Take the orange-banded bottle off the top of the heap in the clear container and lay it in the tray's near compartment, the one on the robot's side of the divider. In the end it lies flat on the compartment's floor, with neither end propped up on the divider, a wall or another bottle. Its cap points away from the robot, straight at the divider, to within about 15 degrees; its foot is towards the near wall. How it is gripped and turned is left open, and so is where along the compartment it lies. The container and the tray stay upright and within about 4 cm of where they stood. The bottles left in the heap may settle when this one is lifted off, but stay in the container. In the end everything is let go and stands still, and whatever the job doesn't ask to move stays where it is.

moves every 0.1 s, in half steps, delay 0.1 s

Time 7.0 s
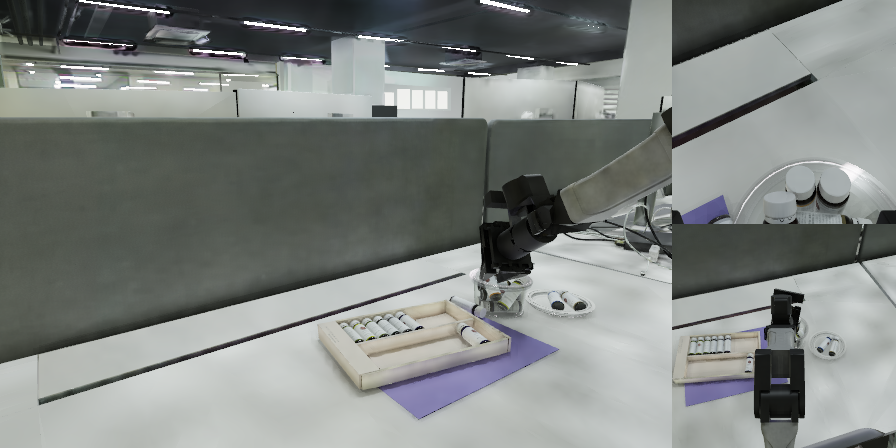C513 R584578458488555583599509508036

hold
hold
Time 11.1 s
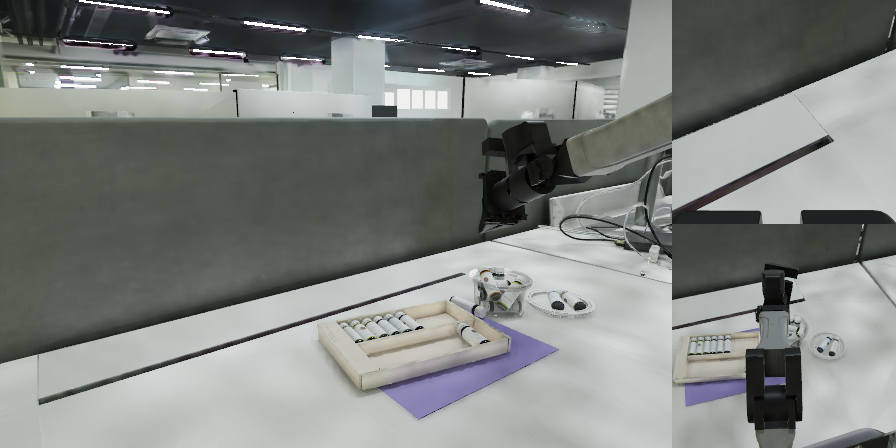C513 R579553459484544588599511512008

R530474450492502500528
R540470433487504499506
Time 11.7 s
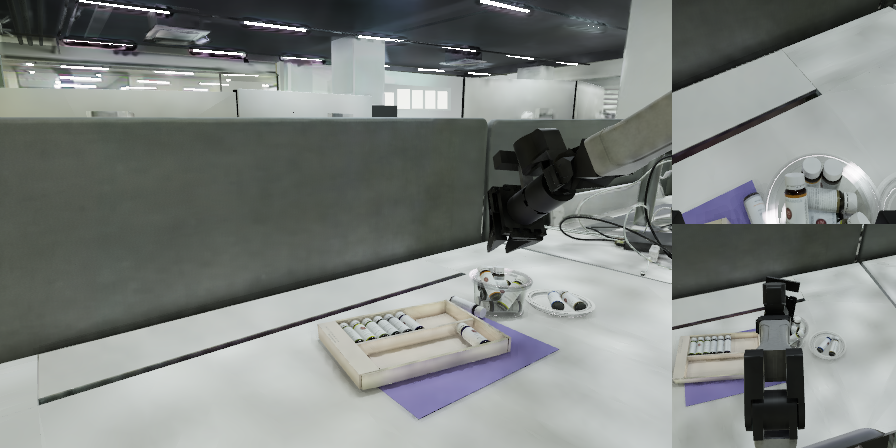C513 R584560446487555582599509510035

R515532484487502499500
R510522490490502500500
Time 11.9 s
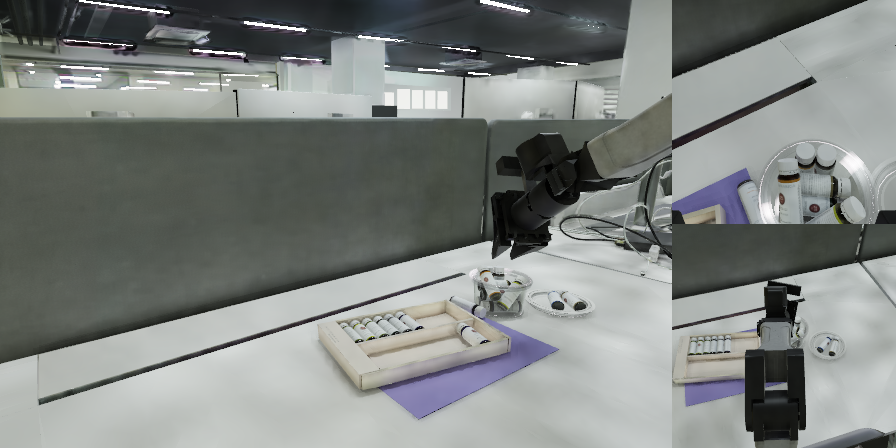C513 R585562444488558581599508509035

R511516493492502500500
R511516493492502500500
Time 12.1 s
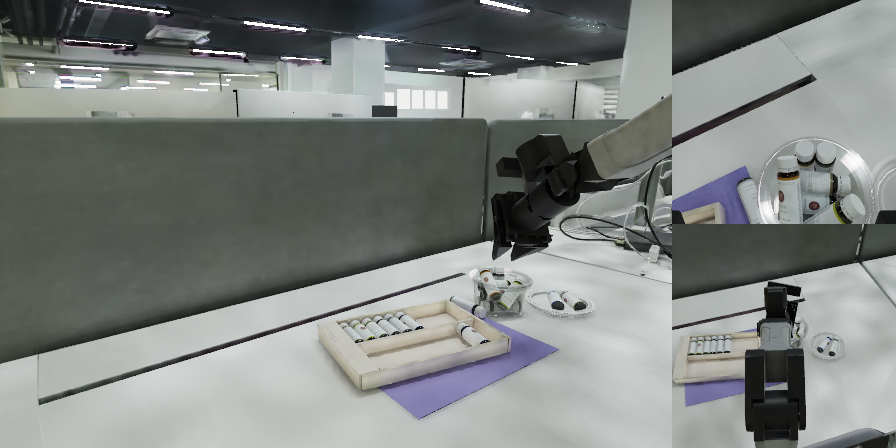C513 R585562444488558581599508509035

R509516494492502500500
R509514494494502501500
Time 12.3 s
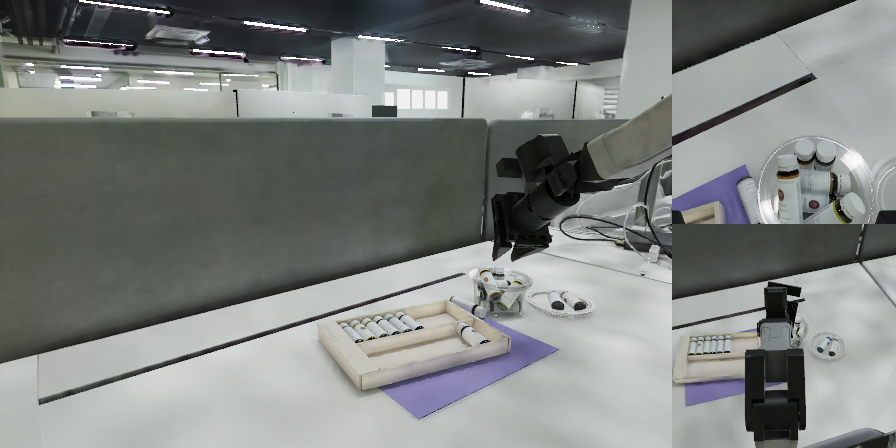C513 R585563444488559580599508509035

R507510496
R506504499
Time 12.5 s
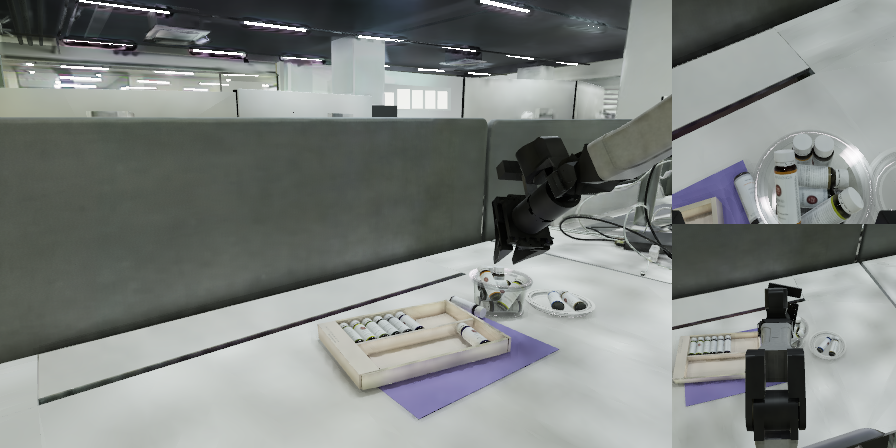C513 R586564443489560579599508508035

hold
hold
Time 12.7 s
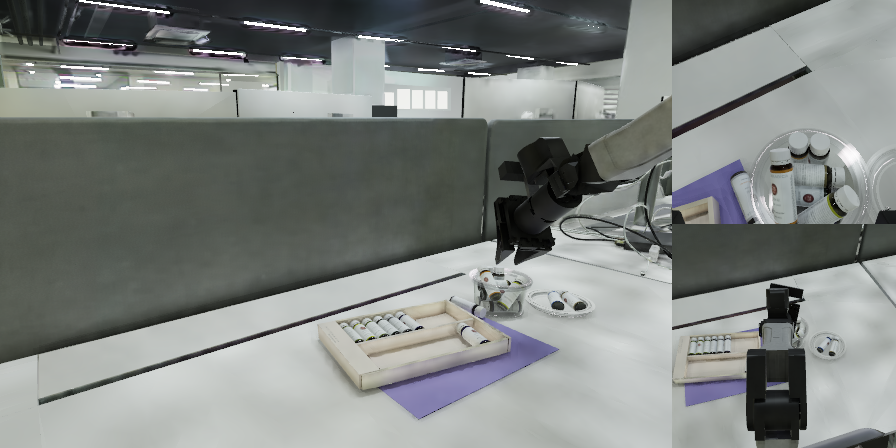C513 R587564443489560579599508507035

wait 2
R494506518500496500500
R491510533502494500500
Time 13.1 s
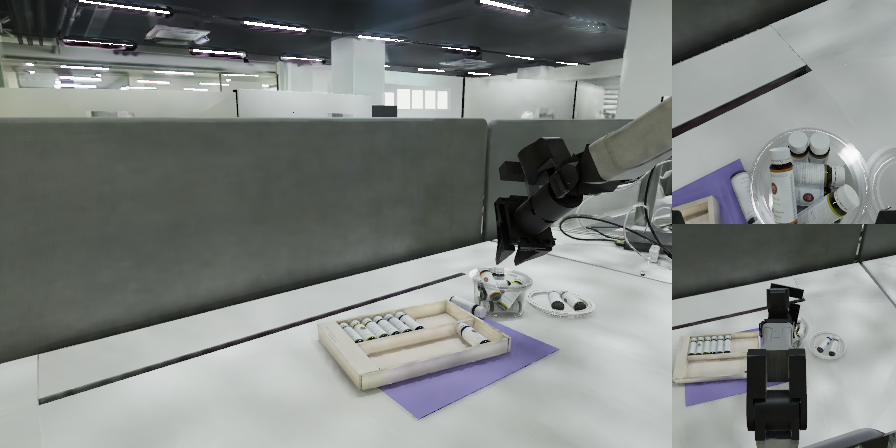C513 R587564443489560579599509508035

R485520561506490499500
R485522577508488498500
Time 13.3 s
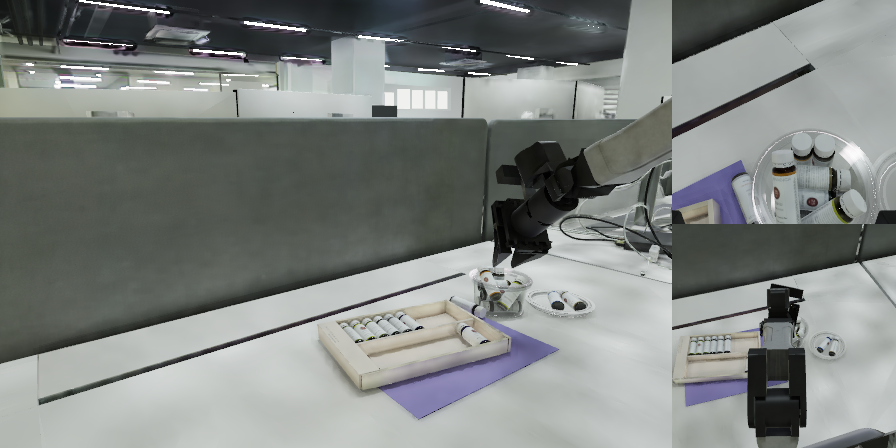C513 R585568447487561578599509509035

R487524577509488496500
R491528568507486496500
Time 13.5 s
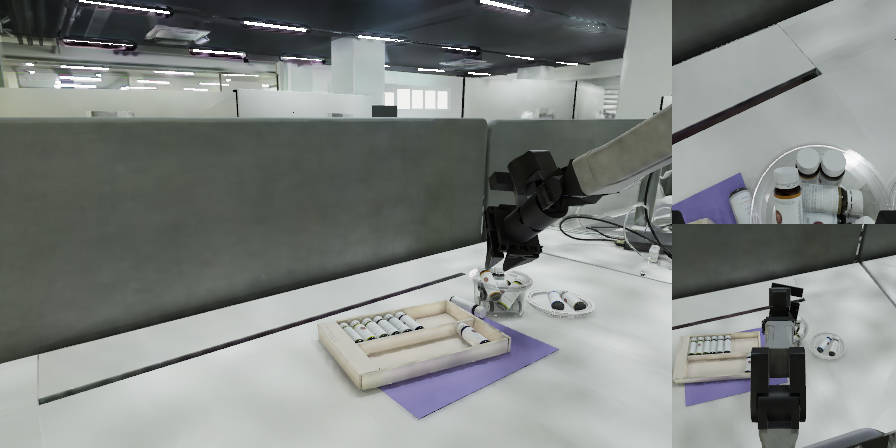C513 R584571454485559579599510512035

R495528540503490495500
R497524521501492496500
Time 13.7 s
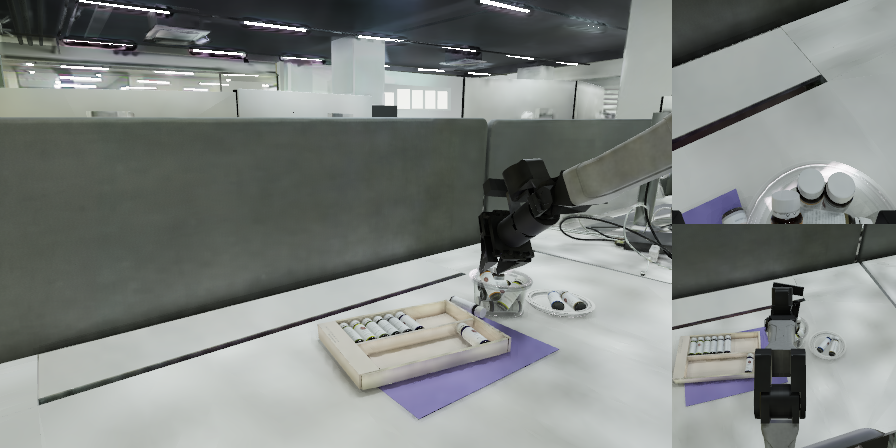C513 R583575458483559579599509514035

R499518506499494496500
R499510504501494496500
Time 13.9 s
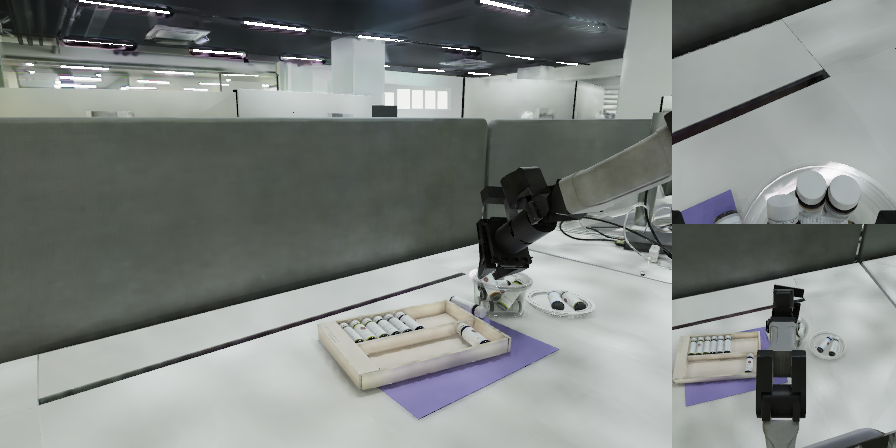C513 R583579457483561578599509515035

R500498508503496497500
R500492510503496497500
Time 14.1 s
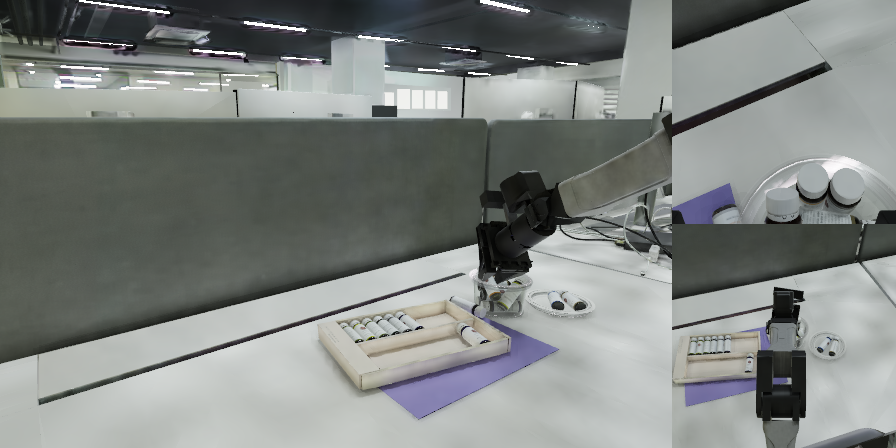C513 R583579457483561577598509515035

R500492510
R500492510
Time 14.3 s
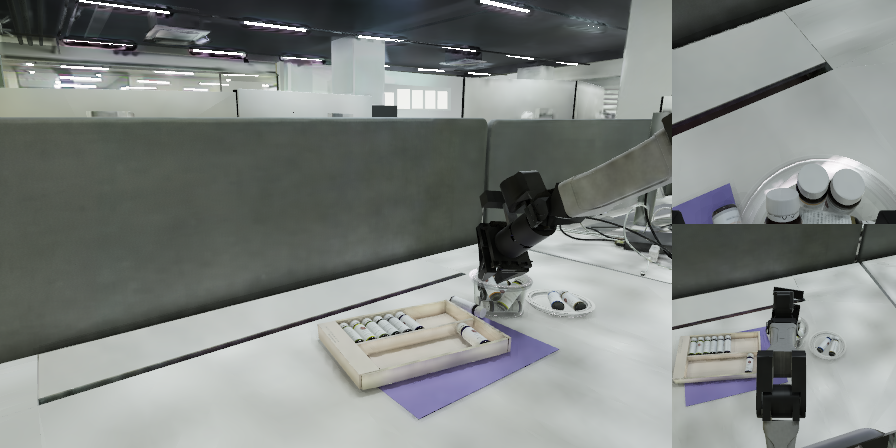C513 R583579457483561577598509515035

R500492508
R500492508
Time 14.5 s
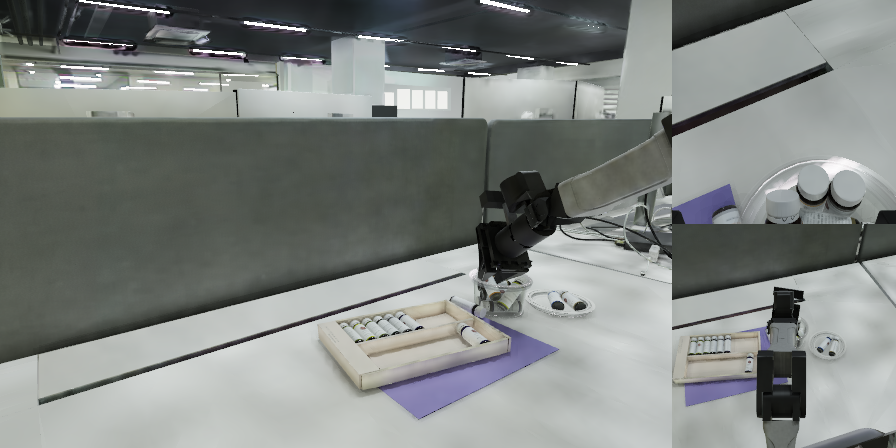C513 R583579458482561577598509516035

R501492506
R501492506
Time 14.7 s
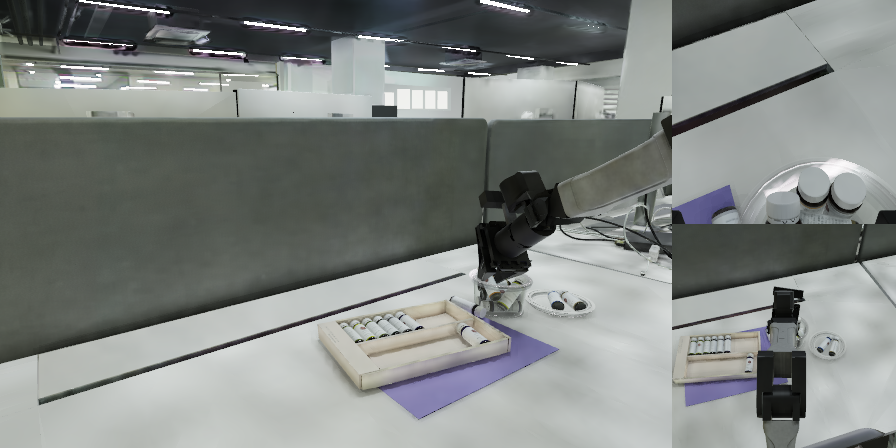C513 R583579458482561577598508516035

R501494504
R501494504
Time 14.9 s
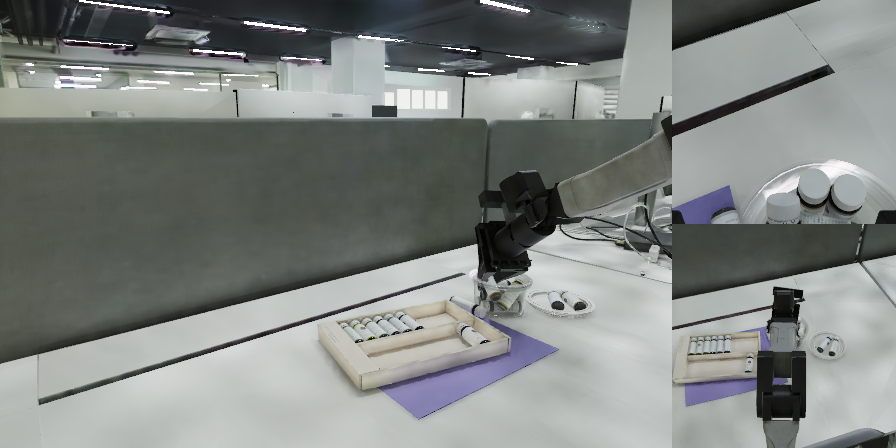C513 R583579458482561578598507517035

hold
hold
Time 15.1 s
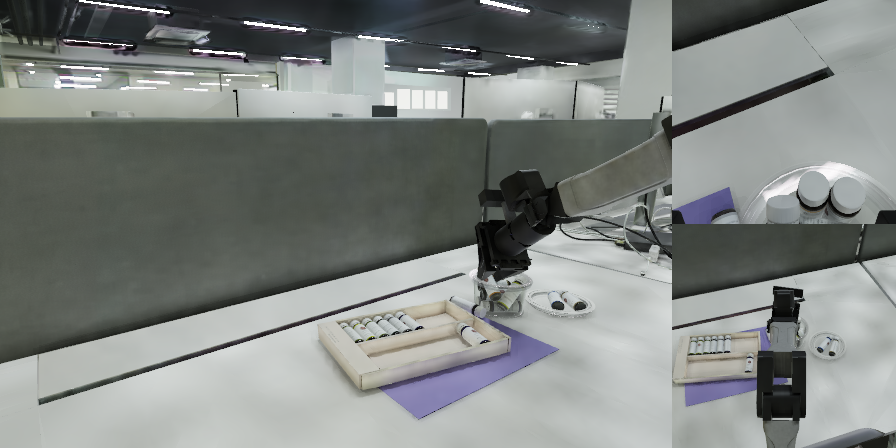C513 R584579458482560578598507517035

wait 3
R498498500502502500465
R498498500502502500465
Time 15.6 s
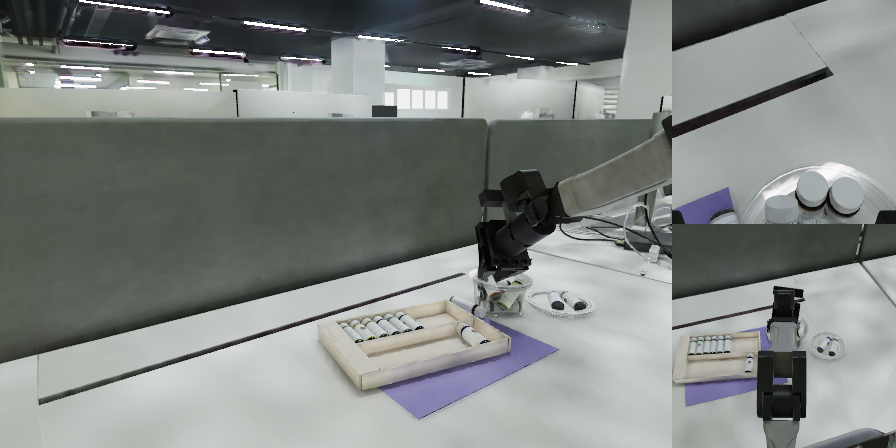C513 R583579458482560578598507517022

R498498500502502500479
R498498500502502500481
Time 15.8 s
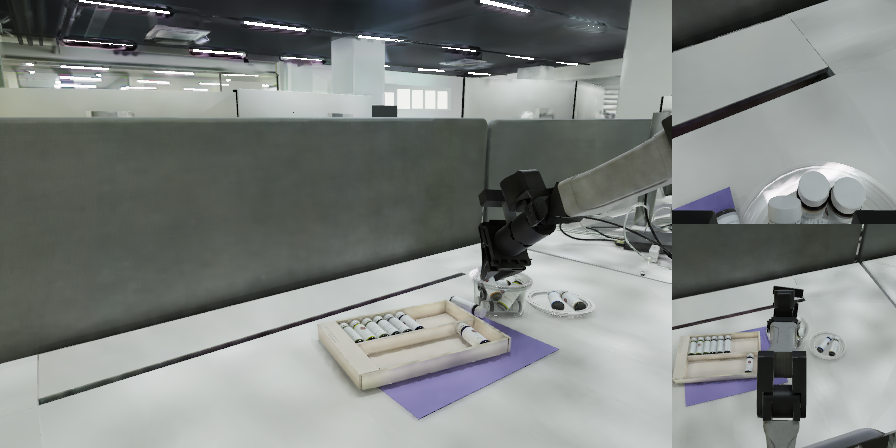C513 R583579458482560578598507517020

R500498500502502500481
R500498500502502500481
R500450508509502502490
R500402516517502504490
R502364520522502507490
R503328524528502508490
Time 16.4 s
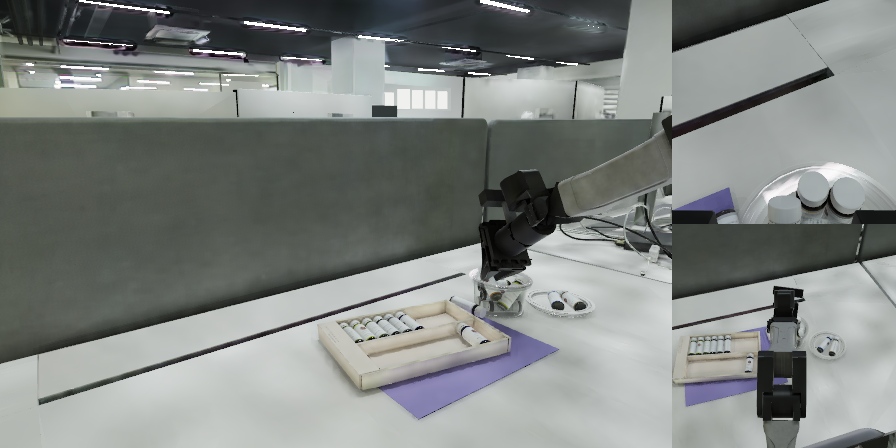C513 R584577459482560578598507517020

R492310520531500509490
R489314513529500510490
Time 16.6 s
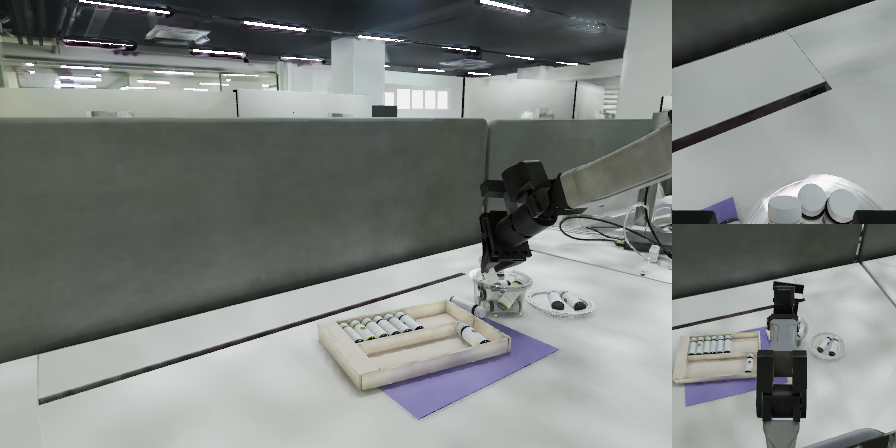C513 R583571460482557580598507517020

R459354489518496506490
R431396467507492505490
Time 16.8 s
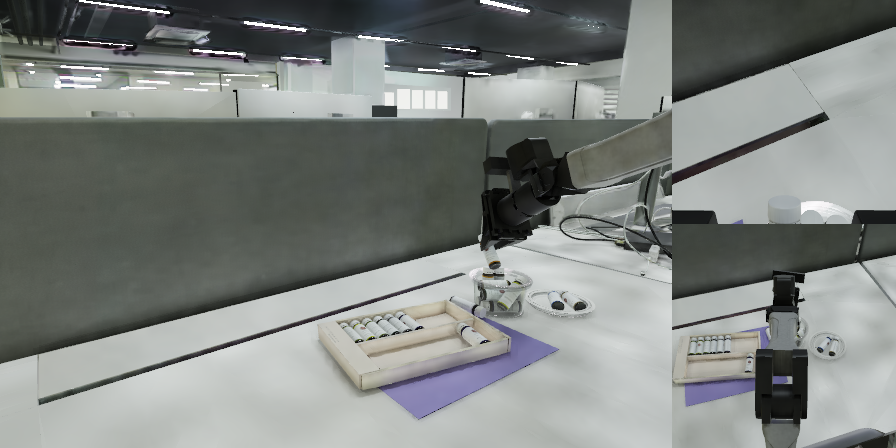C513 R583557461481550585598508517020

R398440439494488501490
R371466419485484499490
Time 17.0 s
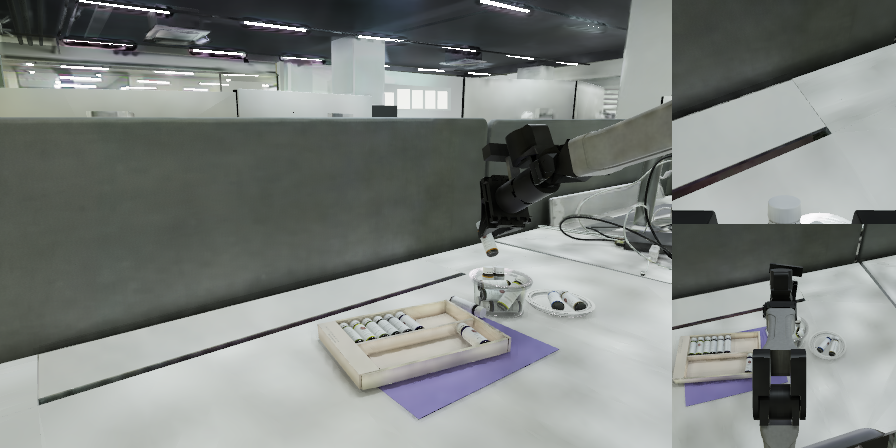C513 R578555459480550584598508519020

R368474405481484498490
R377468403481486498490
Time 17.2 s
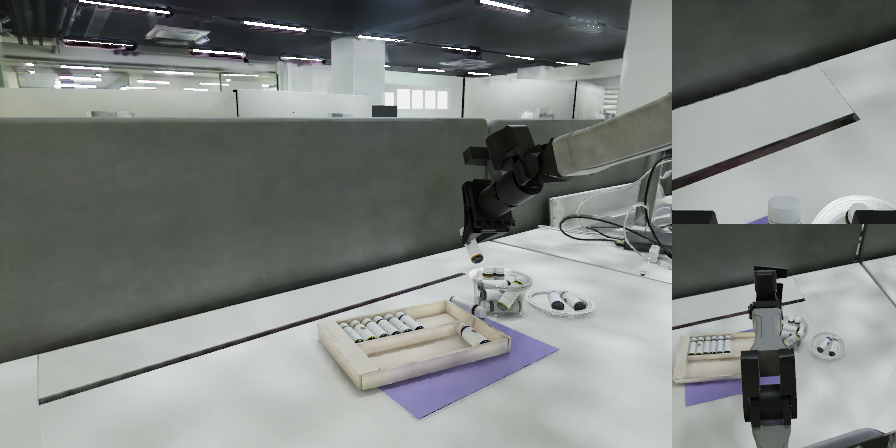C513 R565559451476556579597507524020

R394462405483488498490
R407458406485490497490
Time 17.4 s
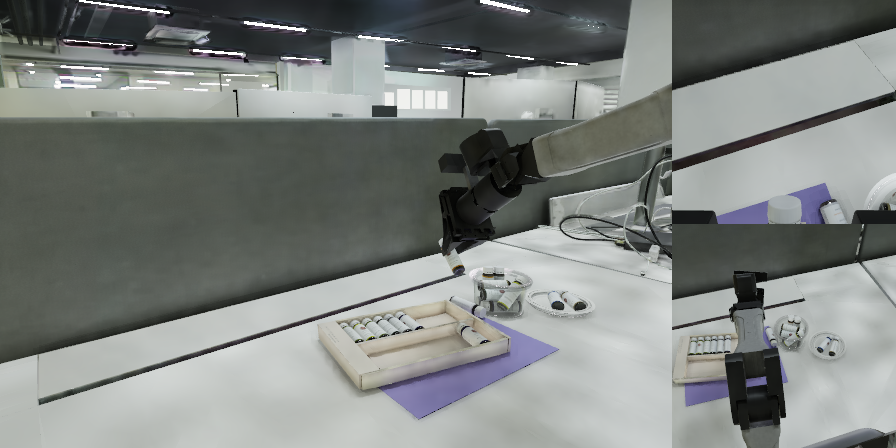C513 R557561444474560575596507528020

R416472402484492493490
R421486395481492490490
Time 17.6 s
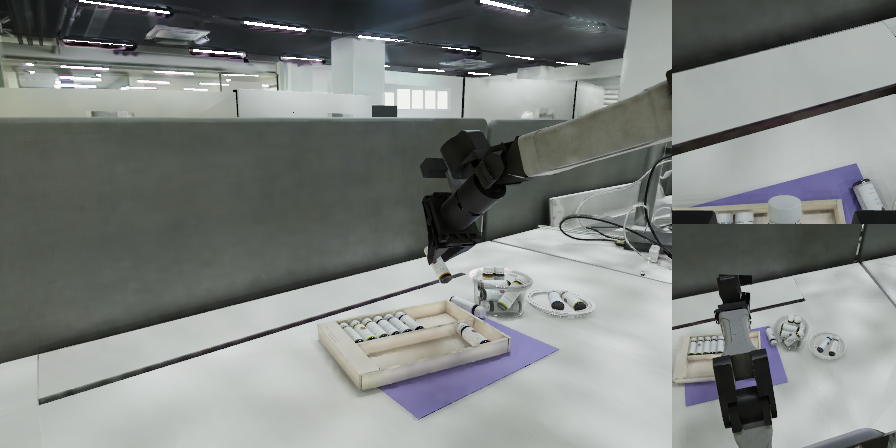C513 R548563435473566570595506532020

R438514401478492486490
R454542408476494485490
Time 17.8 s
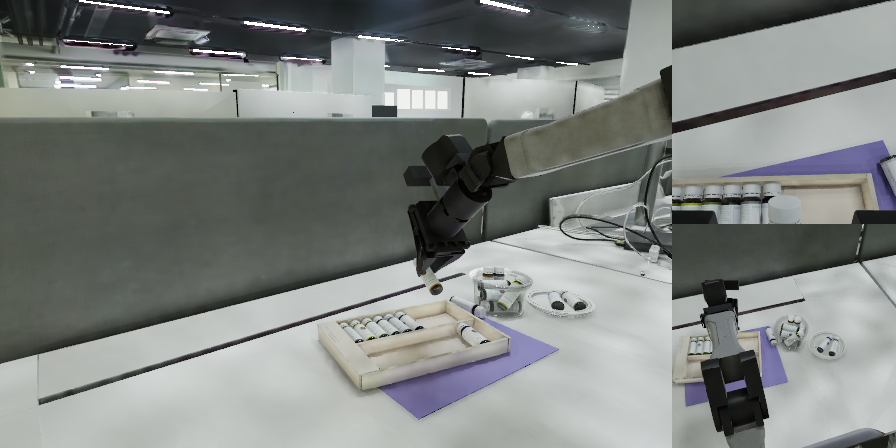C513 R541566426473571565594504535020

R489560435478498485490
R516578453478502485490
